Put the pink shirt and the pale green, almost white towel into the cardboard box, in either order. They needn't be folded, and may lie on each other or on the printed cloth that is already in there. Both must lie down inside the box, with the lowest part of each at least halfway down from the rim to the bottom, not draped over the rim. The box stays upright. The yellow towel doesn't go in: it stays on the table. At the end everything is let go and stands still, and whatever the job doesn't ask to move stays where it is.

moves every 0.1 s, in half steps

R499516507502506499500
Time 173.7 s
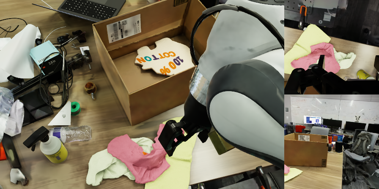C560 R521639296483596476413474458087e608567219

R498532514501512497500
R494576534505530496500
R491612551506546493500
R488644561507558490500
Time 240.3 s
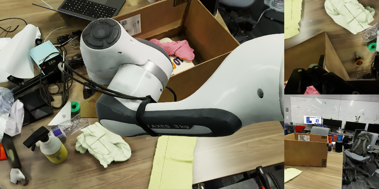C560 R475671340495599514400495503087e575566273

R431582404501526511500
R435592431501520511500
R443580463501514511500
R449566484499508512500
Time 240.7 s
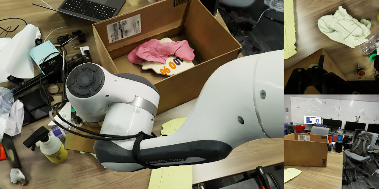C560 R469683327496599516401494513087e572568274

R461540501498506510500
R467520509500502509500
R469506510500500509500
R469498510502500510500
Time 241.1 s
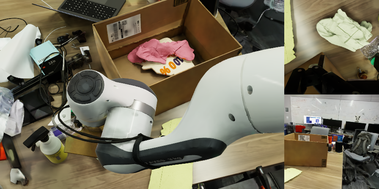C560 R469687326496599515401494515087e571569277

R469496510502500510500
R469498510502500508500
R475500507501500506500
R481500507
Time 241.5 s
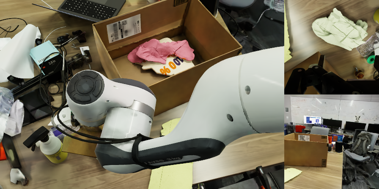C560 R466687327493598516402490515087e570570278

R486502504
R495502503
hold
hold
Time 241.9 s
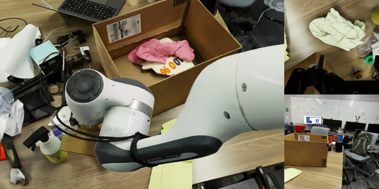C560 R465687328492598515402490515087e570570279

hold
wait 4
R502504495501492497500
R503510492501484497500
R503526483500466496500
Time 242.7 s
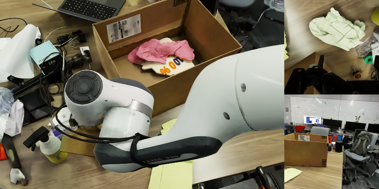C560 R464687327492598516401490512087e569571279

R504542476498452492500
R507554468496440491500
R507560464496436491500
R506562462496432491500
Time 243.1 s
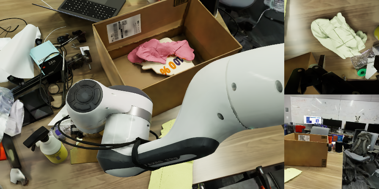C560 R465694324493599514401495486087e568573282

R507560464496432491500
R507558464496432491500
R506556466494432492500
R506552466495434494500
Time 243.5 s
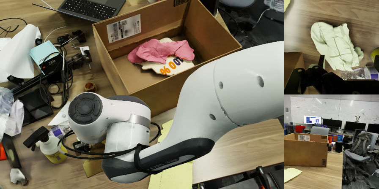C560 R465703319495599511410500456087e566576287

R507550468495436494500
R506540475496448495500
R506528480496460497500
R505514487496474500500
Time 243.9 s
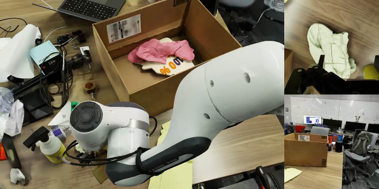C560 R465709316496600509423503437087e565579291

R505504491496482502500
R504498494498488501500e505496497
R505498496498492501500e505494496
R505498496498492501500
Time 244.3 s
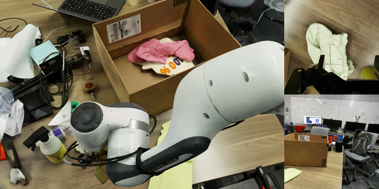C560 R465710315496600509425502434087e565579291

R505498496498494501500
R506498495
R507498497
R507498497
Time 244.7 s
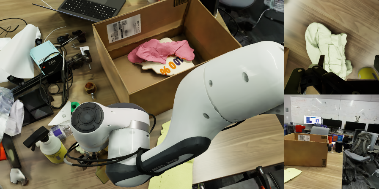C560 R465710315495600508427502432087e565579291

R508496498
R506496499
R504494500
R502494499
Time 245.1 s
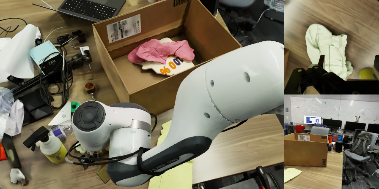C560 R466710315495600507427501432087e565579291

R502496499
hold
hold
hold
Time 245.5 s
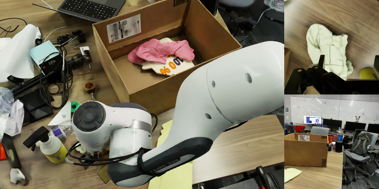C560 R466709315495600508427502432087e565579290

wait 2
R495512498502500495500
R491524500504502489500
R482558499511504477492
R474588506516510464492
R461616511522512457488
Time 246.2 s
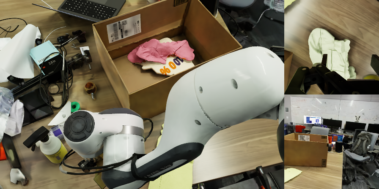C560 R467715313505599511427512433077e560582291

R455636517525514453493
R466638527520512467495
R480636538515510480500
R495616546510508489500
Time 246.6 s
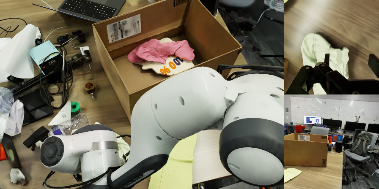C560 R463731312520596517428526436071e545595293

R505596548509506491500
R502574543509506496500
R497562532510504498500
R491544524509504500500e473532499
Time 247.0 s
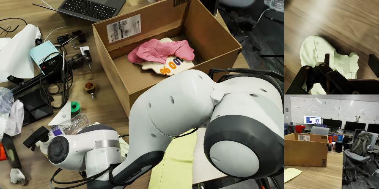C560 R466740316523596516428528437071e543601297

R489534518509502500500e475526494
R488526517509502500460
R488520512508502498460
R488520512508504498460
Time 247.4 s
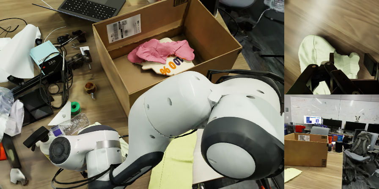C560 R466742317523596517428528437052e542602296

R491520513508504498460
R492520511506502499460
R494516507506502499462
R496510506504500498472
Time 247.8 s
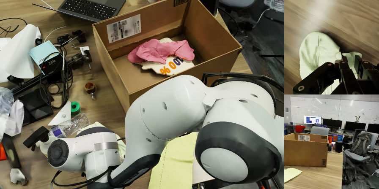C560 R464744318523595519427530439016e540603296

R500504504502500499482
R501502502500500500486
R504502500499500498486
R504502500499500498486
R504500500
R504500500
R504500500
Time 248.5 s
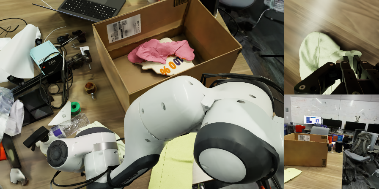C560 R464744319523595520427531439014e540604296

R504500500
R504500498
R504500498
hold
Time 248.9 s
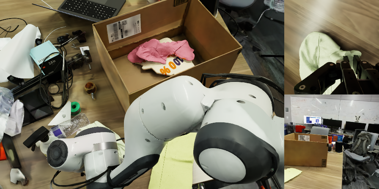C560 R464744319524595520427531439014e540604296

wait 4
R501488497
R501474497
R499442498
R497410499
R500382500
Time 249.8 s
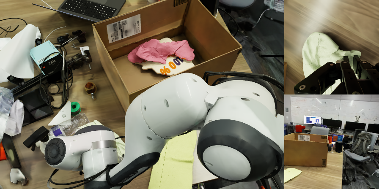C560 R464740319524595520427531439014e541602296

R504362498
R515356495
R525358493499500503490
R541352494499502512490
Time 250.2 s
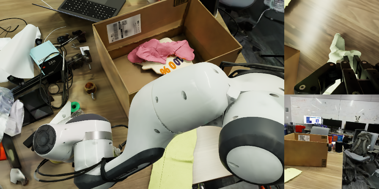C560 R462722320522595520426530440013e548592293

R556346496498506519490
R571338500497508528490
R579334505499510531490e631360379
R588336505500510533490e629368352
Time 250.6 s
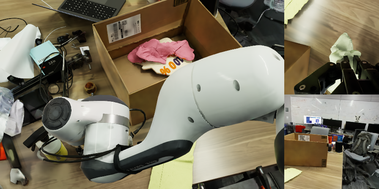C560 R468701322512598515420519443013e561578285

R593340505503510534490
R585356502505510531490
R580374502508508527490
R564406501509506520490
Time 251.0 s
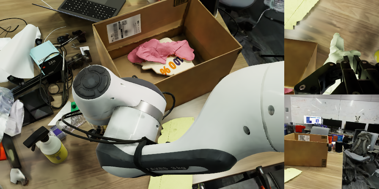C560 R477681323500599513415506447013e574565267

R548432500508504518490
R530458499508502512490
R520476500507502510490
R512484503506502508490
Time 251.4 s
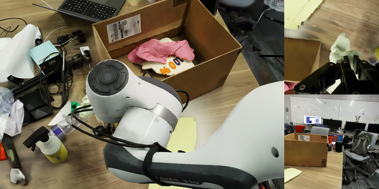C560 R481676323497599514415505448013e578563258

R508488503504502509490
R504486505504500509490
R504486505504500509490
R507486506505500506490
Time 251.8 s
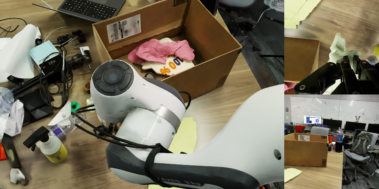C560 R481676323494599515414503448013e578562256

R508488503
R504492500
hold
hold
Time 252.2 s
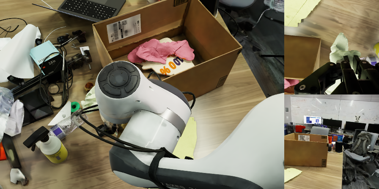C560 R482674323493598517414503449013e579562253

R496504500
R496504500
R496504500
R496504500
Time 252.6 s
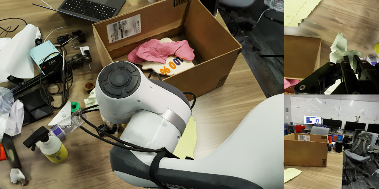C560 R483674323493598517414503449013e579562253

R495504498
R495504498
R495502498
R496502500
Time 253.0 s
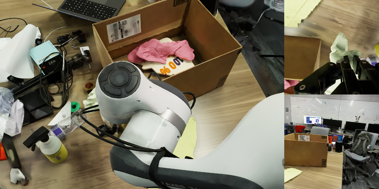C560 R483674323493598517414503449013e579562254

R496500500
R496498500
R496498502
R496496502
R496496502
R496498502
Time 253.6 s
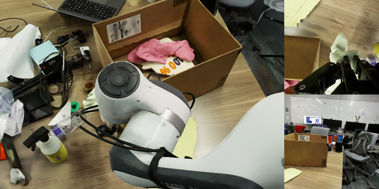C560 R482674323493598516414502448013e579562254

hold
hold
hold
hold
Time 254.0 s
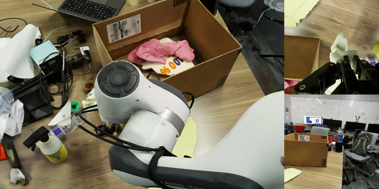C560 R481674323493598516414502448013e579562254

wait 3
R506484504500504500490
R507468506500506500490
R513424514499514503490
R520384515499520503490
R528350527500526504490
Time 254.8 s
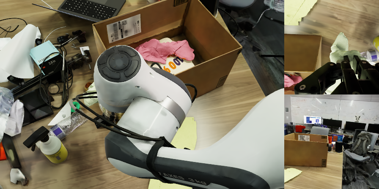C560 R482665327492598516411500454013e580562252

R533334533500528504490
R538356548499536507490
R538386562495546509490
R537428575492556511490
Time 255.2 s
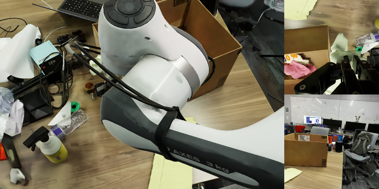C560 R486643335491598519405497470013e583561246

R535458585490564511490
R532482593488566512490
R528496602488568512490
R526502609490568511490
